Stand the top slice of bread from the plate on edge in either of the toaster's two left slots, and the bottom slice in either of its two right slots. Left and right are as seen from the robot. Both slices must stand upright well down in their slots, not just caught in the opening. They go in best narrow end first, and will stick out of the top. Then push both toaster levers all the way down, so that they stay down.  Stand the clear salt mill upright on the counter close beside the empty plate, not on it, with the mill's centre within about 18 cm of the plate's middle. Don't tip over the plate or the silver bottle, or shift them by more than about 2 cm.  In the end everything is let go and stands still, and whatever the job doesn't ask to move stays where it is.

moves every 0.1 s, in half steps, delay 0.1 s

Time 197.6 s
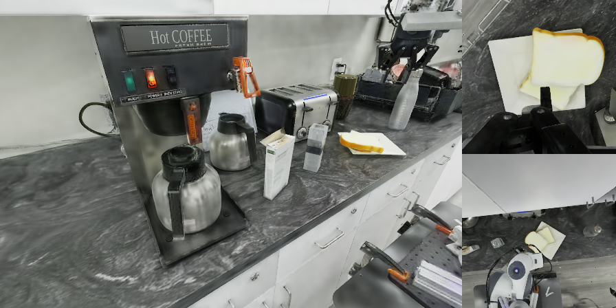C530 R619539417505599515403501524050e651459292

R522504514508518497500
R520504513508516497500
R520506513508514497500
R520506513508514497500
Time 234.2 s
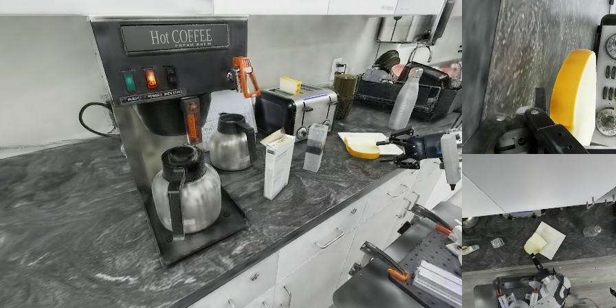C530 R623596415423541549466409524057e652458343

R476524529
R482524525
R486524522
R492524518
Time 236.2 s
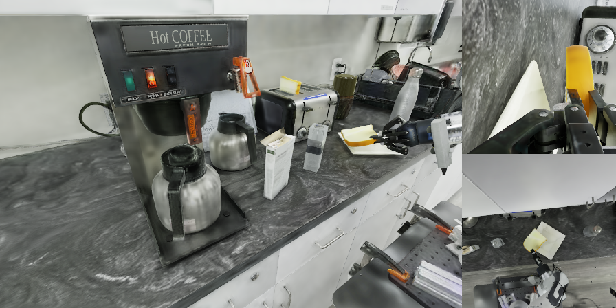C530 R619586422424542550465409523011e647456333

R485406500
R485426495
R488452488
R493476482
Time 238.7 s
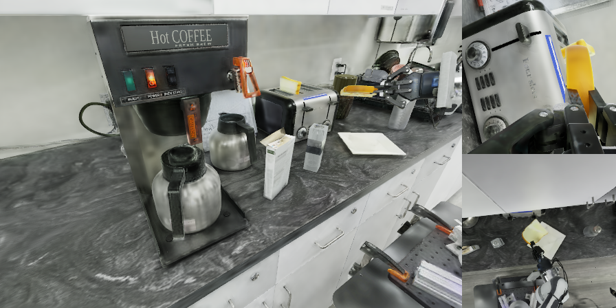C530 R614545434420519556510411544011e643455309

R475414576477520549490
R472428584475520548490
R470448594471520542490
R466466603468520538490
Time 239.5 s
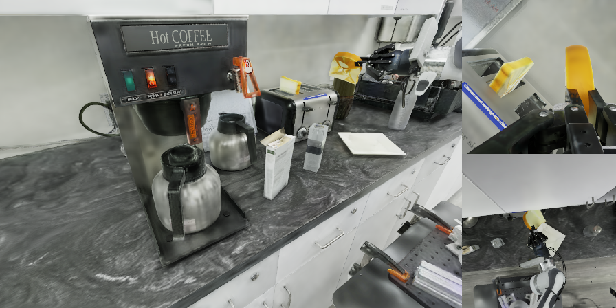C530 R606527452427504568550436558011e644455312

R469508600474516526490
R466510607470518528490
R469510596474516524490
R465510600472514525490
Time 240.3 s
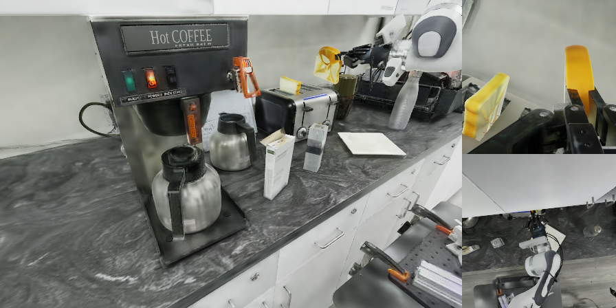C530 R597525473436506576571467562011e642455327

R474516585478514521490
R479516574481512518490
R482518566482512516490
R485520559482510516490
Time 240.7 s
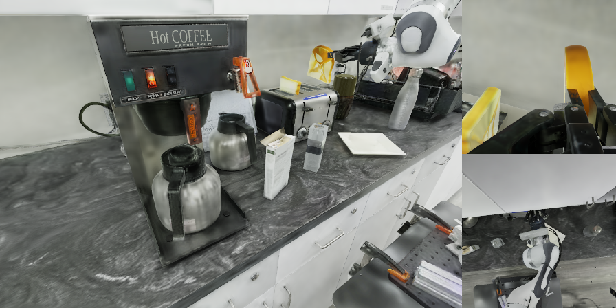C530 R594524481439508579576480561011e640456333

R487518555483510514490
R486518551485510513490
R488518547485510513490
R489520541489508510490
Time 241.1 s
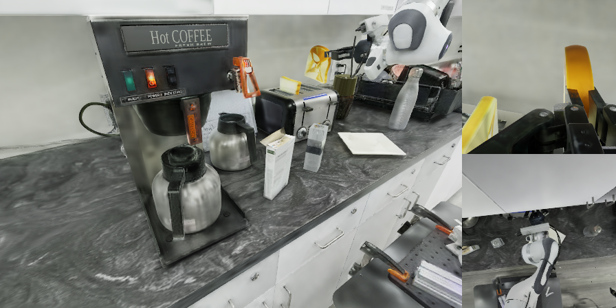C530 R592524485441511580580489560011e640456336

R489522539485510515490
R489524541479512519490
R490524537482512516490
R490520533489508510490
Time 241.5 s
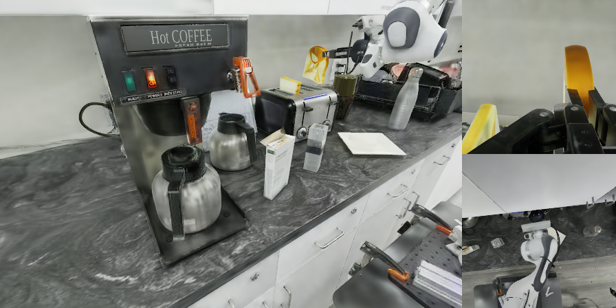C530 R592525487444513582582499557011e639457338

R492520527493506506490
R495522526496504505490
R496520524496504505490
R496520524497504503490
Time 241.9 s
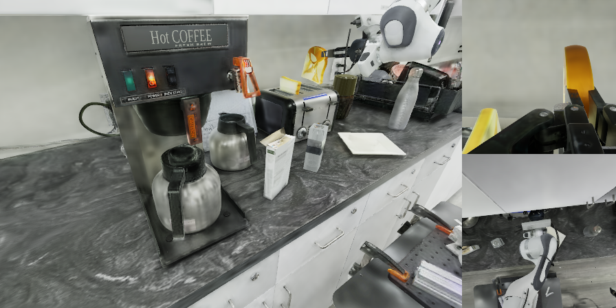C530 R591525488445513582583502556011e639457339

R496518520
R497514516
R500506509
R503500503
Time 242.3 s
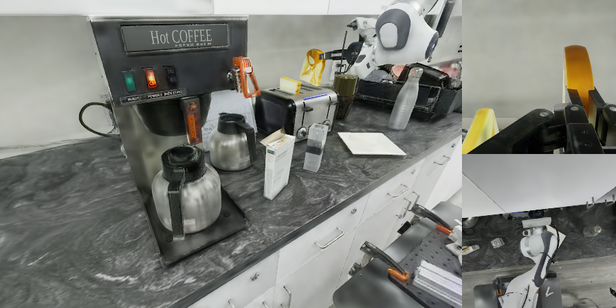C530 R590527491445514582584505555011e638458342

R503496499
R503494497
R504496495
R502496495
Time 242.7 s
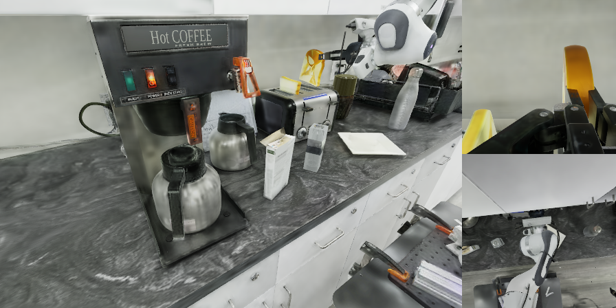C530 R590527492446514583584505554011e638458343

R502498495
R501498494
R501498494
R501498494
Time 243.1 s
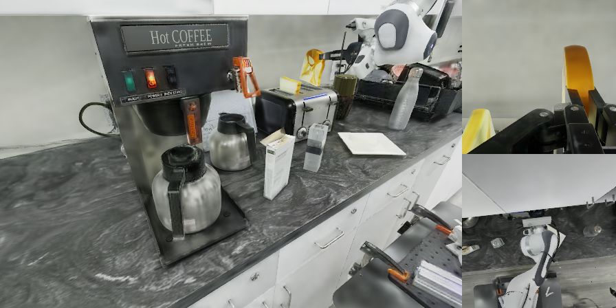C530 R590527492446514583584504554011e638458343

R501498494
R501498494
R501498494
R501500494
R502500495
R502502496
hold
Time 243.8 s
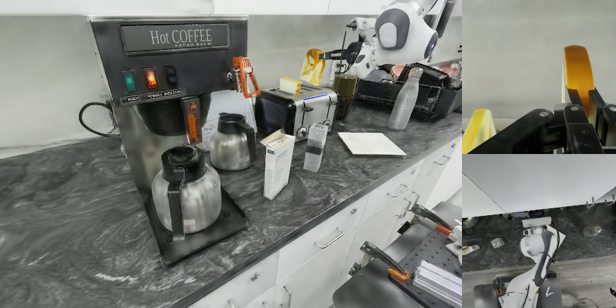C530 R590527491446514583584504554011e638458342

hold
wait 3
R499508502500502500490
R499518502499506497490
R498534504498506495490
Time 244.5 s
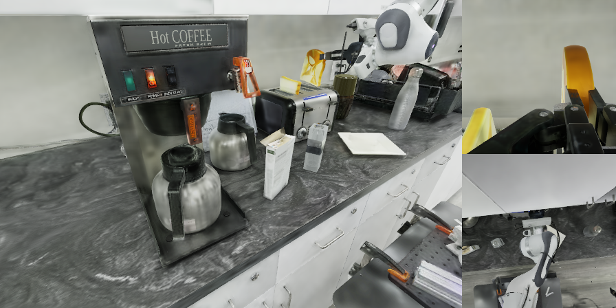C530 R591528491447514583585504553011e638458342

R495548507494504493490
R491562511491502492490
R488574517487502490490
R486580522484500491490
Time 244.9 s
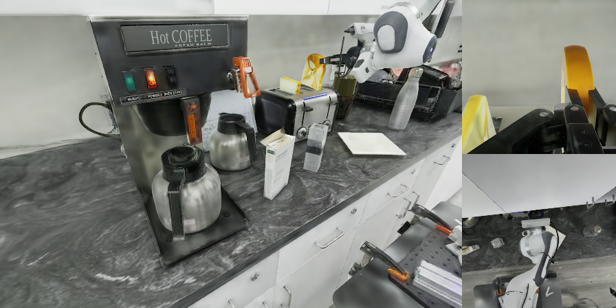C530 R591533490449517584586503552011e638458343

R484578528486500492490
R485570530486500492490
R488556527490500493490
R488548527491500492490
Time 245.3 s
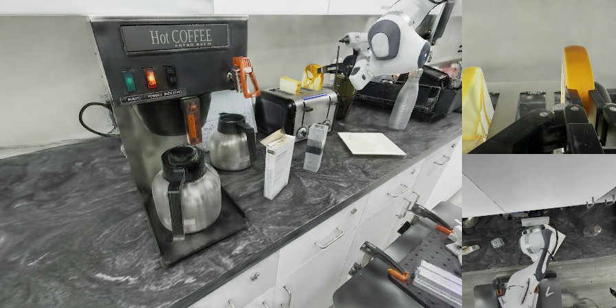C530 R590542491450524583586504551011e637460347

R489540526492500492490
R487536525492498492490
R486534522494498493490
R486534522494498493490
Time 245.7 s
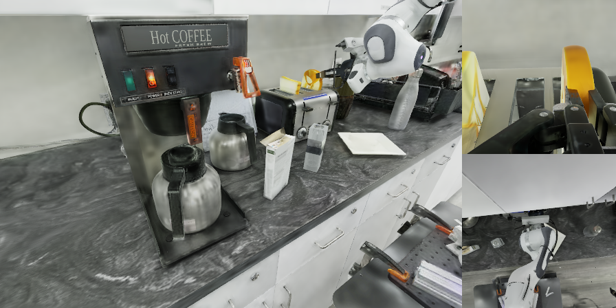C530 R590546492451527582586504551011e636461350

R488534523494498493490
R488534523493498495490
R488530523493498495490
R489524521495498496490
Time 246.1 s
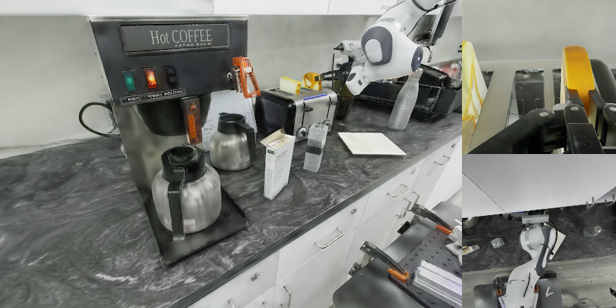C530 R590549492451529582586504550011e636462352

R488518519497498497490
R488516519
R488514517
R488512517
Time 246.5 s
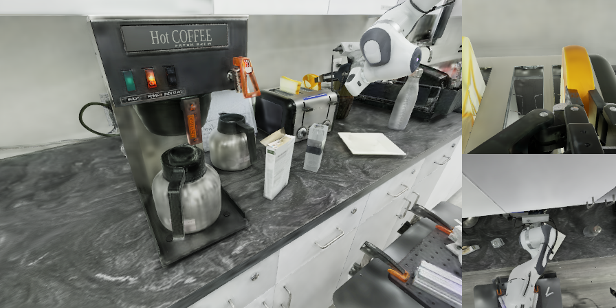C530 R590550493451530582586504550011e636462353

R491512516
R494510513
R499506508
R503504503
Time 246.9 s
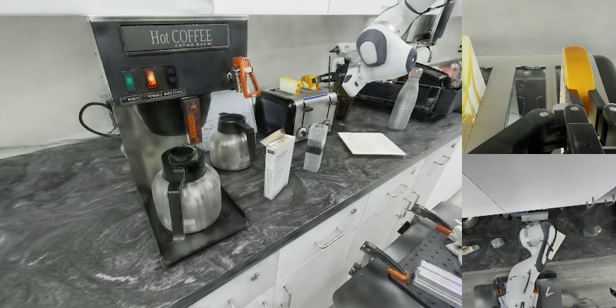C530 R588551494451531581586503551011e635463355

R504502500
R505502498
R503502497
R503500497
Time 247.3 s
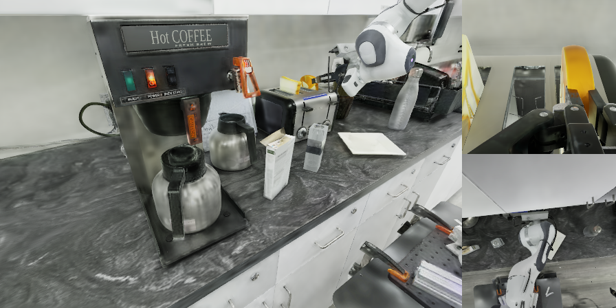C530 R588552495451531581586503551011e635464356

R503500497
R503500497
R502500496
R500500496
R500500496
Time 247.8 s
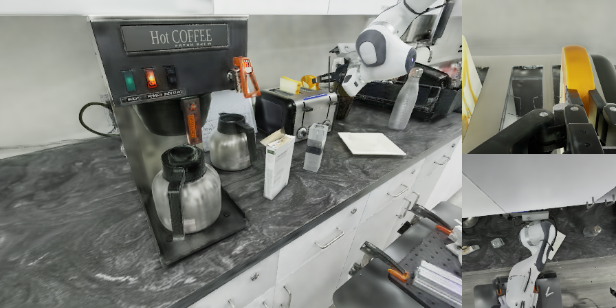C530 R589552495451531581586503551011e635464356

R500500496
R500500496
R500500496
R500500496
R498500495
R497500497
R499500497
R499500497500500500530
R499498497500498500530
R499498497500500500528
R498494499500500500519
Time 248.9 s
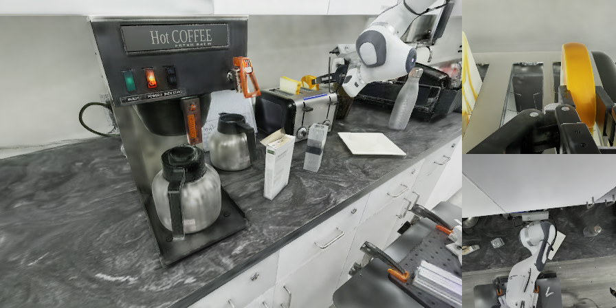C530 R589553495451532581586503551030e635464356

R497492501502500501510
R499492502
R499492502
R499492502
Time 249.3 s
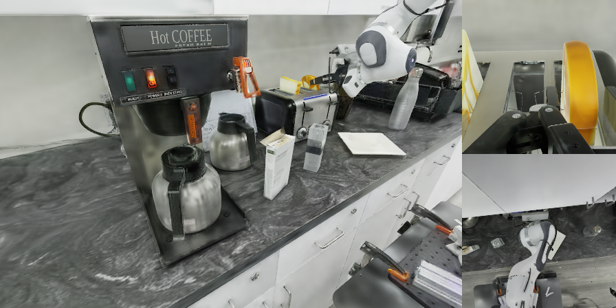C530 R589553494451532581586503551041e635464356

R499494502
R499496502
hold
hold
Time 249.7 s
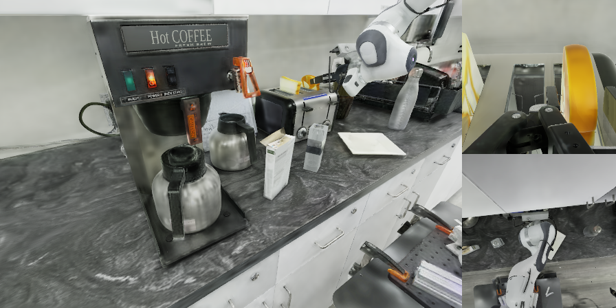C530 R588552495451532581586503551041e635463355

hold
R506496492496496494500
R510492482493492490500
R521484461485484480500
R531478444479480473500
R542478429473480471500
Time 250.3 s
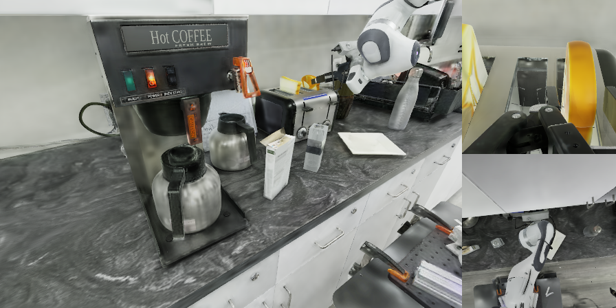C530 R590551492447540575582499558041e635462352

R546484420469484471500
R552504411464492473460
R554520406458498475460
R552534407456504476464
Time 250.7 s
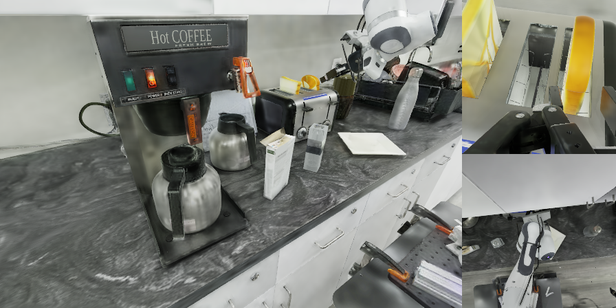C530 R596549482449559562577498564027e637458344

R552538411455506478473
R539528436470506485482
R530526446470506485492
R525528452467506481500
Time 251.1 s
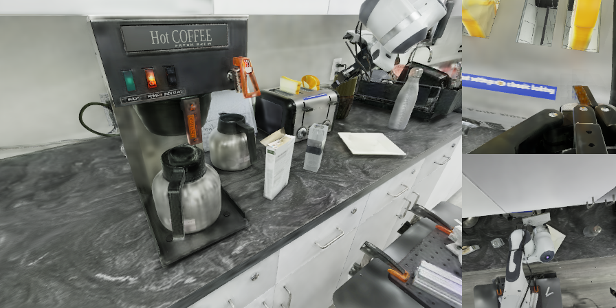C530 R601554473457574552578502562000e638457338

R517530462461508474500
R511530470460510472500
R504528480462510468500
R499524493465510470500
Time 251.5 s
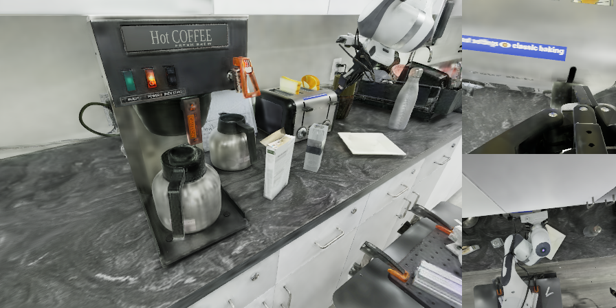C530 R603559465472589536581502559000e638456336

R497516507475508478500
R496518518482506486500
R497522523485504489500
R497526523487502490500
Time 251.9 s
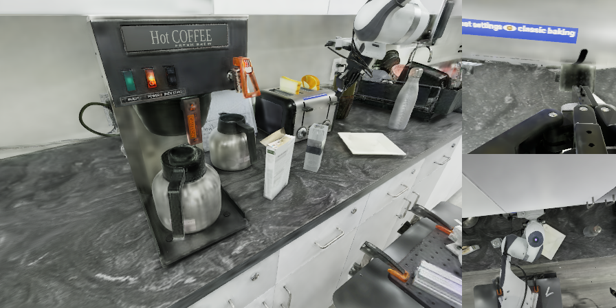C530 R603561464481594528583499556000e638457338

R495526522487502490500
R493522521489500491500
R492516518492500494500
R492510518493500495500
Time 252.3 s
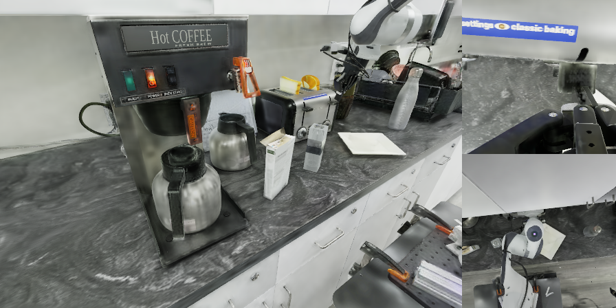C530 R603564465486596523584499555000e638458342

R493506516
R495502515
R495502515
R496502514
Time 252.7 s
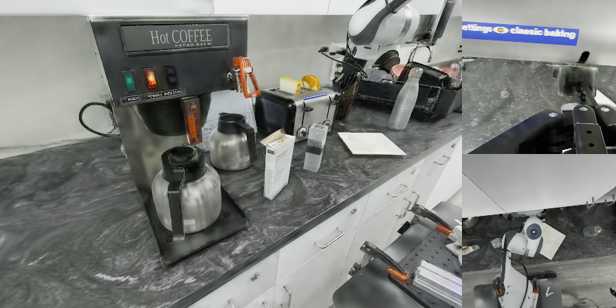C530 R603564465487597522584498555000e638458344

R494504513
R496504509
R498504505
hold
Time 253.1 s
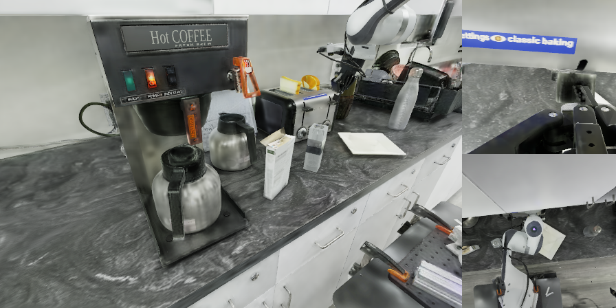C530 R602565467488597521584498555000e637459345

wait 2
R502498496
R502498496
R502498496
R502498496
R502498496
R502498496
R502498496
R502498496
R502498496
R502498496
R502498496
R502498496
hold
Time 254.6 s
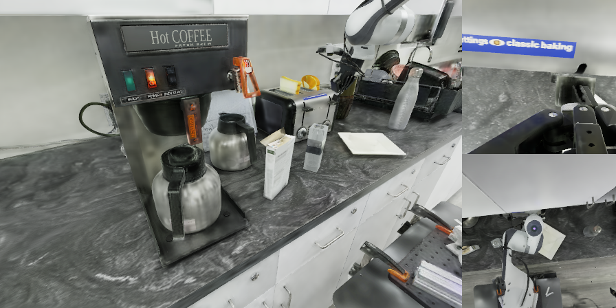C530 R602565467488597521583498555000e637459346

hold
hold
hold
hold
hold
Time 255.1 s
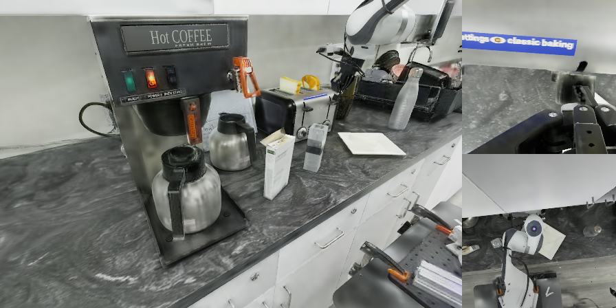C530 R602565467488597521583498555000e637459345

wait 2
R498516504
R495532507
R495548507
R494560513
R494570515
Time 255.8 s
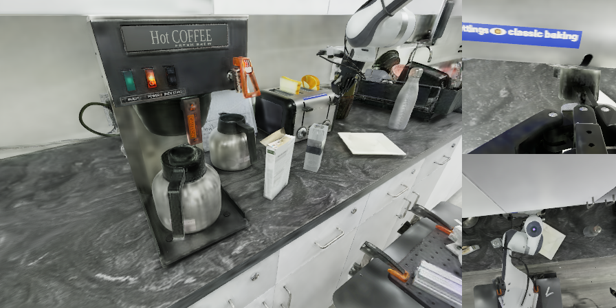C530 R602567465488597520583499555000e637459346

R494576515
R494564515
R494558515
R494552515
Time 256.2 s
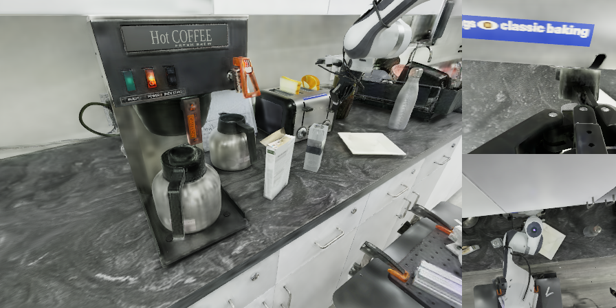C530 R602575465488597521584499555000e637460349

R494548515
R494542515
R494546515e480516531
R494552515e477516532
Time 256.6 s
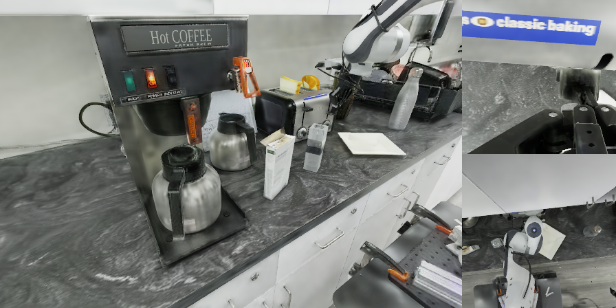C530 R602577465488597521584498555000e637461350

R494556515
R494560515
R494564515
R494558515
